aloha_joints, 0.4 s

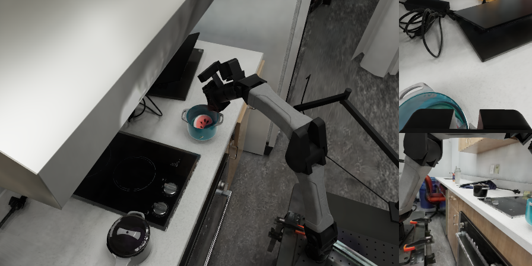R joints -19 121 121 -42 -12 -14, 530 -156 90, 75 -3 -67, -2 -100 3, 3. Camera 68 515 883, 40 -52 -75, -79 -61 0
[-0.333, 2.119, 2.110, -0.739, -0.215, -0.236, 0.04]

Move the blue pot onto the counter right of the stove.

[-0.350, 2.165, 2.127, -0.734, -0.253, -0.240, 0.00]
